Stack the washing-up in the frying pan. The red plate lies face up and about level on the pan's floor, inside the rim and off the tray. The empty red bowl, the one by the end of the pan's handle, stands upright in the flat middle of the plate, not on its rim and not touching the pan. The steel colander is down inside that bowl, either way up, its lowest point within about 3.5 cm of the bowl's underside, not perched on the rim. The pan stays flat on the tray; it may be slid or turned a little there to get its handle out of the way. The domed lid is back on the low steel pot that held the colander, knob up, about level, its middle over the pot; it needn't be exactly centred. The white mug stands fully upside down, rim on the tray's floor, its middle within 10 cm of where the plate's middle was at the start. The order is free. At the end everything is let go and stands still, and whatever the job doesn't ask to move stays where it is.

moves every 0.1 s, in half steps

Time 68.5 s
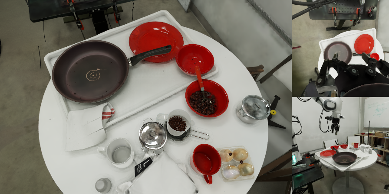C562 R439588392509598518595486528088e422476490

R539532525491484505492
R579562550483466510492
R612590574474452515487
R626600592470444516493
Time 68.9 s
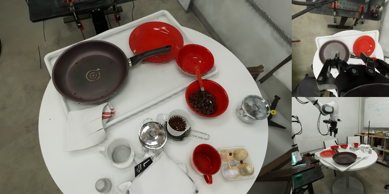C562 R451598397503599513590492543077e424476491

R625600600466442518485
R619594599464444516490
R615592595464446516484
R616590591466446514492
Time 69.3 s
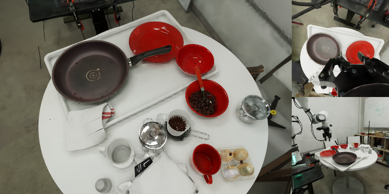C562 R471613411492600496573508568060e428476493

R618594587466448514485
R623600583468448514492
R629606582470448513486
R633610581474448511492
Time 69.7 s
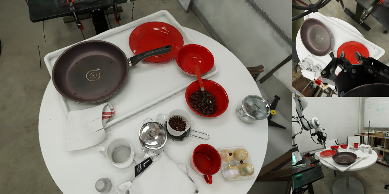C562 R487626424487596475549528583043e436477486

R638612575474448511487
R649614570475450509492
R640616561479460510492
R625614549483470508500
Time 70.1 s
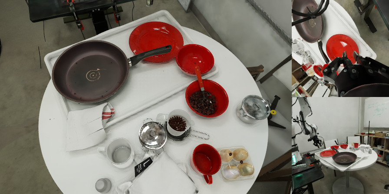C562 R502639436490592462526539588032e448483473

R603610535489484505500
R584606524494494503500
R557578509
R537550496
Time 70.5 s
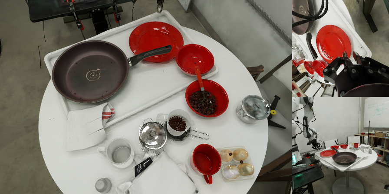C562 R515654443490591460518542589030e463494462

R522524488
R512506483494502497500
R508498483492500497500
R503496488494500497500
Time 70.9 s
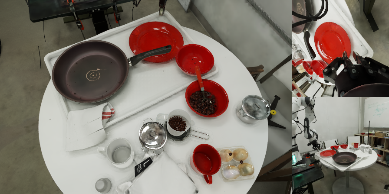C562 R517656442491590458519543588030e466497460

R501498494
hold
hold
hold
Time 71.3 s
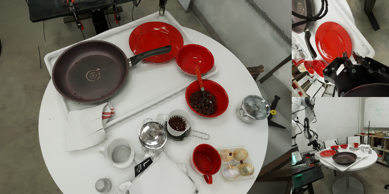C562 R517656441491590457519544588030e466497460

hold
hold
hold
R498518500
R498536498
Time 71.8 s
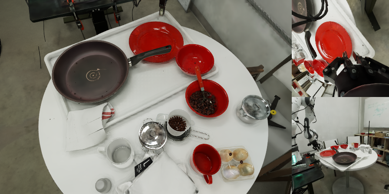C562 R517656441491590457519544588030e466497460

R498552498
R500562496500502502500
R501560492498502504500
R503554488496502503500
